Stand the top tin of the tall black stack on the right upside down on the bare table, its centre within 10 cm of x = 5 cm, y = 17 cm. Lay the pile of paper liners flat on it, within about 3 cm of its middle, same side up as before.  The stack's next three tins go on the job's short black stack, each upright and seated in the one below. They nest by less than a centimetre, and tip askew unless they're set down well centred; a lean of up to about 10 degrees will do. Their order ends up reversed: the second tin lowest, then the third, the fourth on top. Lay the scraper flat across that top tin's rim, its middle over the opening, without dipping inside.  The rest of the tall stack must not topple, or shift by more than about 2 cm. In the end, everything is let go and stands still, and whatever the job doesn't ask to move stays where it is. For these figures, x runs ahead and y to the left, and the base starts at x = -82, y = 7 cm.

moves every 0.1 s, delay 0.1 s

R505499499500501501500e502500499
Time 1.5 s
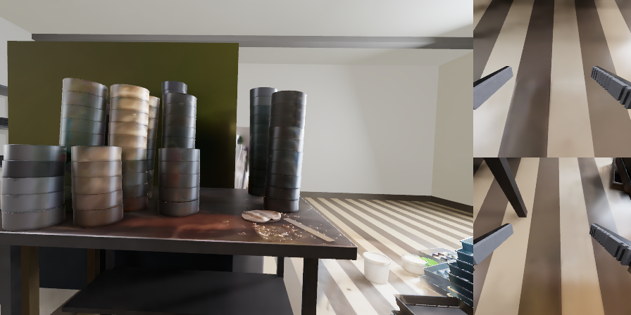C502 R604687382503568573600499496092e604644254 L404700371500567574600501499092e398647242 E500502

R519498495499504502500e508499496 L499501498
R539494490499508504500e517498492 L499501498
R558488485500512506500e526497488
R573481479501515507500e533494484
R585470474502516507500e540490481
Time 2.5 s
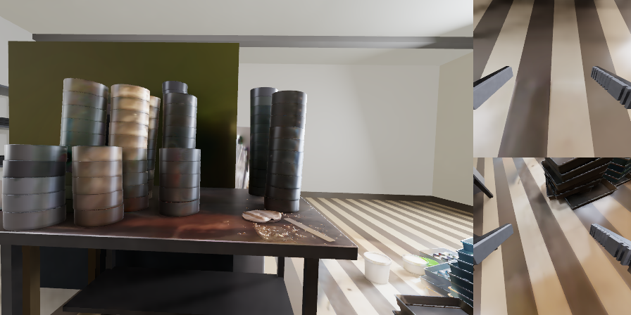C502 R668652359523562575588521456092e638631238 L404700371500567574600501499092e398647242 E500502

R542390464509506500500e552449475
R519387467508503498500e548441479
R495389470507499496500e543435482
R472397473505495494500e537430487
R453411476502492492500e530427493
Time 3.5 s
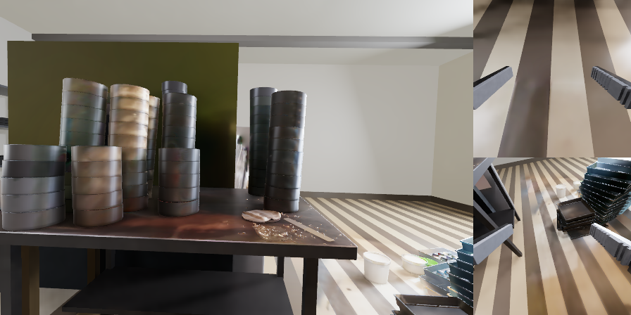C503 R645563330521549585596508472092e671565227 L404700371500567574600501499092e398647242 E500502

R449499475492491487500e493446518
R459506478492493488500e491455518
R469508480493495489500e490462517
R477507483494495491500e491471515
R485506488496497494500e493481511
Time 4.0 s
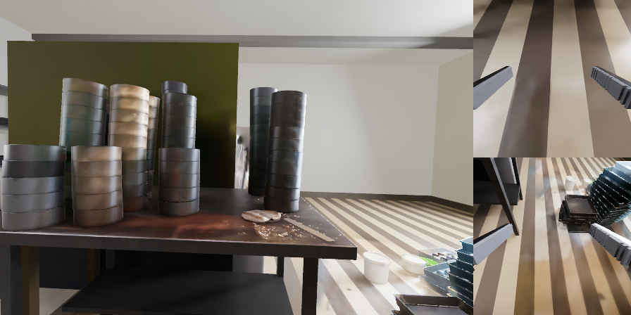C503 R621564319521557580598484486092e668540236 L404700371500567574600501499092e398647242 E500502

R493504493498499497500e495489506
R498501497e498496502
hold
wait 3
R496494505499498501500 L505496496500500497500
R492488510498496501500 L511492492500500495500
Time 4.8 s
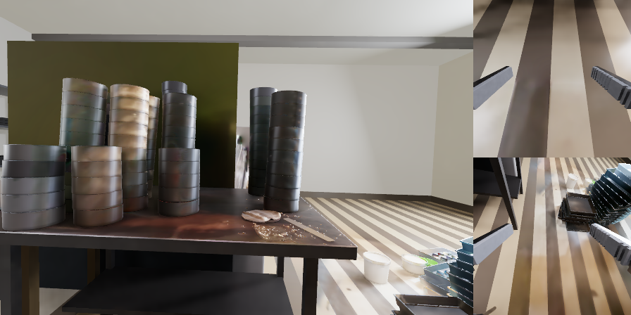C503 R618565317521558578597479489092e666536238 L404700371500567574600501499092e398647242 E500502

R484476519496492503488 L523484482501499489500
R477466527495488504488 L533476474501499483500
R473460532494487505484 L539474468501499481500
R471459533493486506489 L541472467501499480500
R470458533493486506485 L542471466501499480500
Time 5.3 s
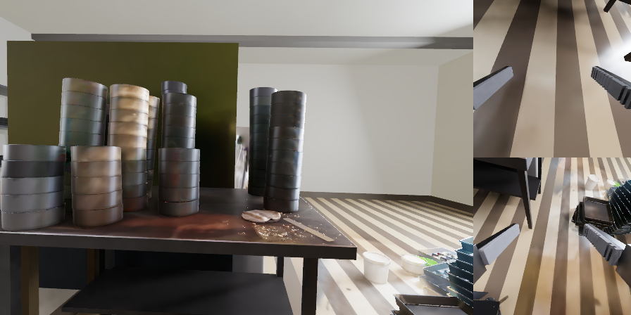C503 R608549330502566575599486509075e662529246 L419687359517563575597474500092e399646230 E500502

R471458533494486506488 L541471467501499480500
R471460532494486505485 L541471467501499479500
R473462531494487505489 L541471467501499480500
R480474522495491504491 L541471467501499480500
R487484513497494502495 L541471467501499479500
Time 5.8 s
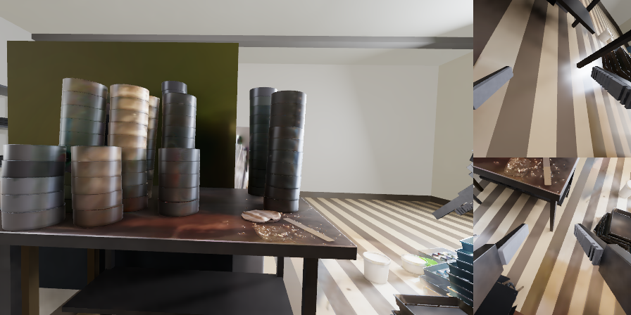C503 R594528347478572566594498534054e652518262 L440671341538552577581441501092e405641211 E500502

R494493506499497501500 L540470467501499479500
R498498501 L541470467501498480500
L541470467501498480500
L540470467501499480500e504474465
L540471467501499480500e497474468
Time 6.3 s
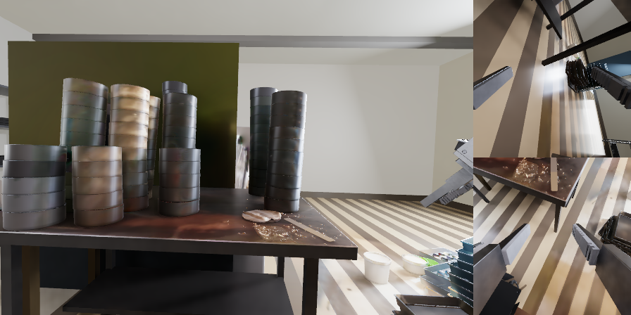C503 R591525349475573563593499538051e648516266 L462654324552533579552415501092e413630192 E500502

L540471467501499480500
L540470467501499479500
L541470467501499479500
L539471468501499481500
L536473470501499482500
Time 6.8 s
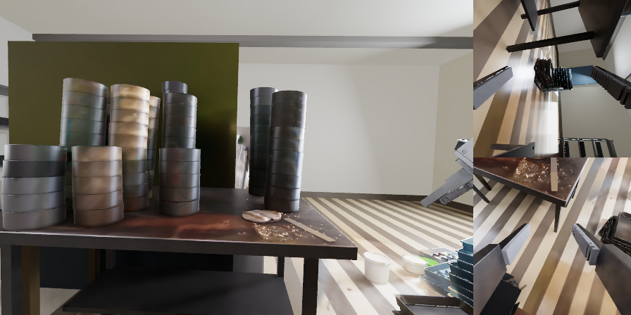C503 R591525349475573563593499538051e648516266 L482638307559510580516401500092e409619180 E500502

L525481479500500487500
L516488487500500492500
L507494494500500496500
L502499497
hold
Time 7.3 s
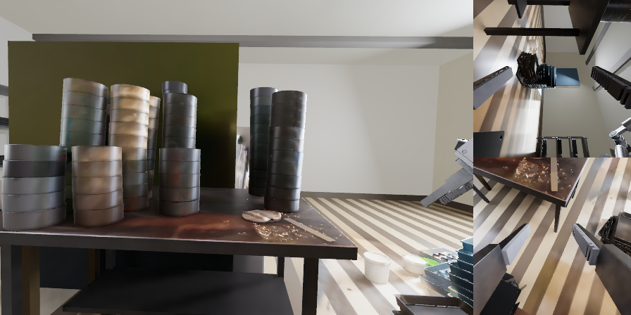C503 R591525349475573563593499538051e648515266 L492631298560500580499400500092e404617178 E500502

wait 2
R500493500e499492501 L500493500e501493500
R500486501e499485501 L500486500e501486500
R500483500e501481501 L500484500e499481502
R500482500e502479501 L500481501e499479502
R500482500e500480501 L500481500e500480501
